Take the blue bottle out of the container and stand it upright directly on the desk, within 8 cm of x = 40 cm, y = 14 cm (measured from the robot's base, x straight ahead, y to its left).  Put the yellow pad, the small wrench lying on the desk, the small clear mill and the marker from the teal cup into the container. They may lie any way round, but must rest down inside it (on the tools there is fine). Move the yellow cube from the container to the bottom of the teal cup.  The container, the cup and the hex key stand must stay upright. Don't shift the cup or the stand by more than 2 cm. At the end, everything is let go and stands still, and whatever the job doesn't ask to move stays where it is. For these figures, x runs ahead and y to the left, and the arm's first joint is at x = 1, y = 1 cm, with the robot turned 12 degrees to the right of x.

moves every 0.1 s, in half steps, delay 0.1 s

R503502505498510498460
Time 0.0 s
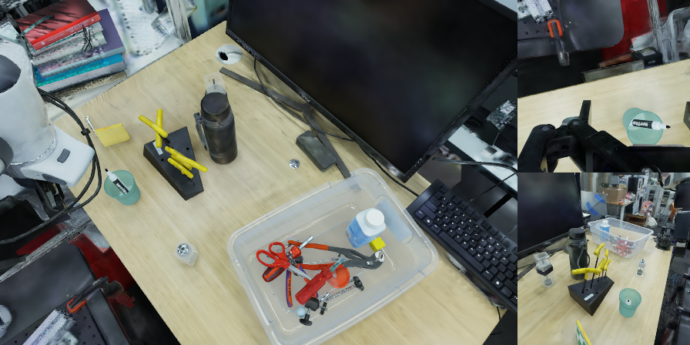C564 R402653313471596499452486587088e365546216

R504502509498518498460
R507518523495540495460
R510534535492556493460
R509554551490574494468
R510570563489584496478
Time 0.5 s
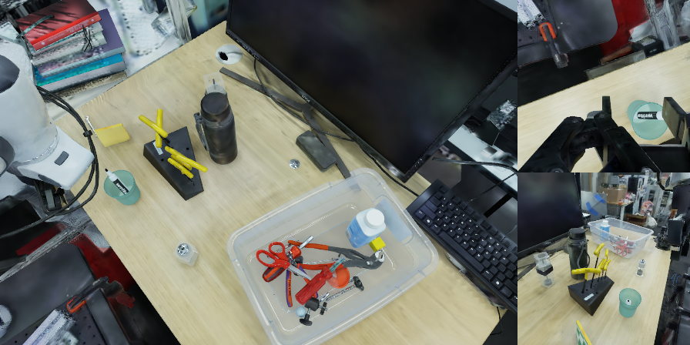C564 R403656317474597503473490596043e366546219

R513580579489590498488
R516584593490592500500
R518584598491594504500
R517580605493594508500
R515572597494590511500
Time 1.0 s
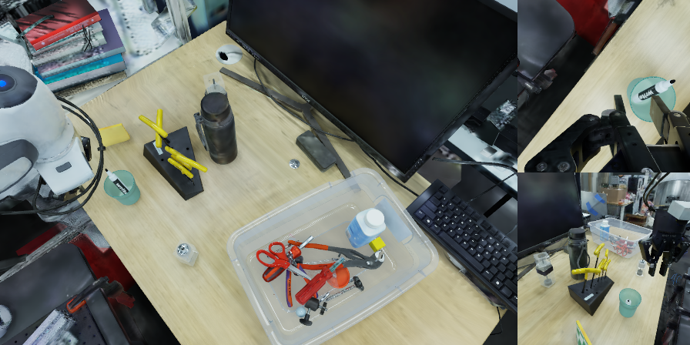C564 R405670331481598510528495596031e373544233

R514566589497584513500
R507556570497566513500
R504550556498550511500
R502530538500532508500
R504516526501518506500
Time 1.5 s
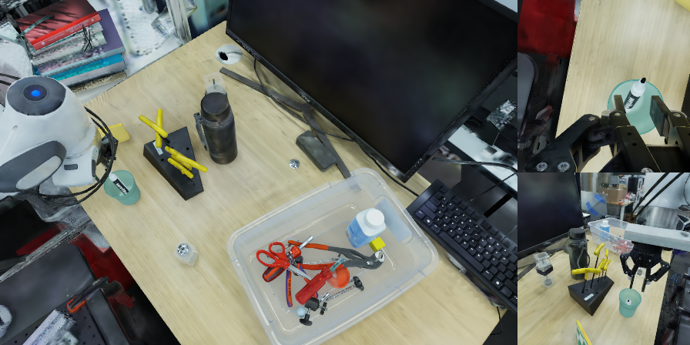C564 R407681341481597516563499578031e383545245

R504502518501510504500
R503496514500506502500
R503494512
R502494510
R502496508
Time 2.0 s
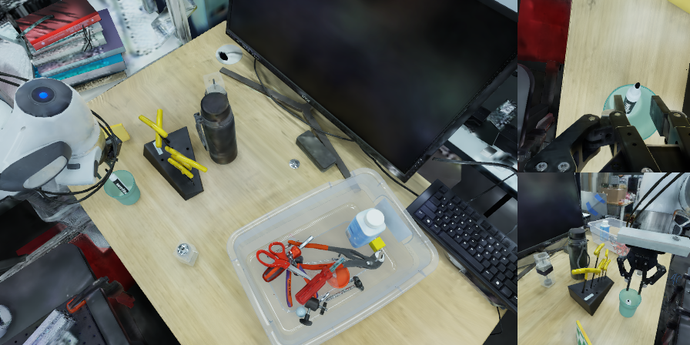C564 R407682343481597517565500576031e386546247

R501498504
hold
hold
hold
hold
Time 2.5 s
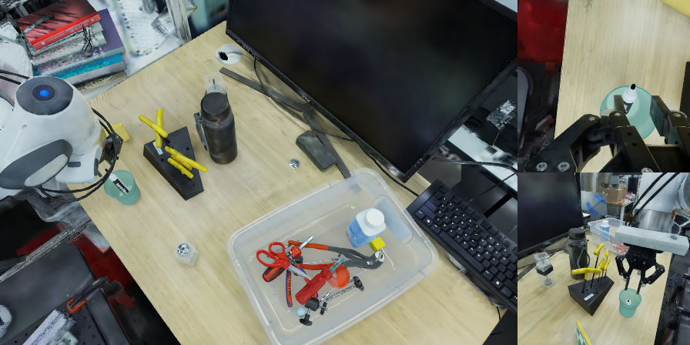C564 R407682344481597517566500575031e387546249

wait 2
R497518503500502500500
R496538509500506500500
R492554512
R493566514
R492562512
R494554511
R496534511
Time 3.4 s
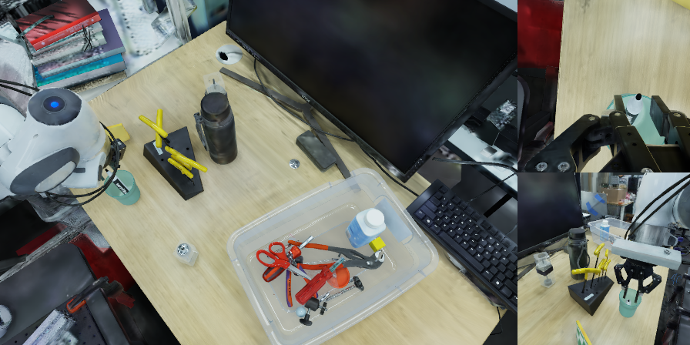C564 R405691345480596517568502573031e392548253

R498518511
R500508508
R499502506
R501502504
hold
